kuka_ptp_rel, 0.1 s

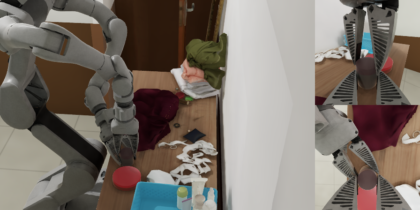R joints 52 -40 -148 -118 51 -38 34, 423 -210 70, 0 1 -100, 99 13 0, 54. L joints 10 22 129 -101 -61 -23 47, 422 -210 30, 61 -71 -34, -76 -65 -1, 56. Camera 787 -1484 1261, -15 79 -59, 98 18 0

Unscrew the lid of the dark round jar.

R: PTP_REL {A1 0.22, A2 -0.31, A3 -1.31, A4 1.03, A5 -9.42, A6 8.95, A7 3.56}
R: GRIP(40.3)
L: PTP_REL {A1 0.04, A2 0.03, A3 0.05, A4 0.11, A5 0.03, A6 -0.08, A7 -0.08}
L: GRIP(40.2)
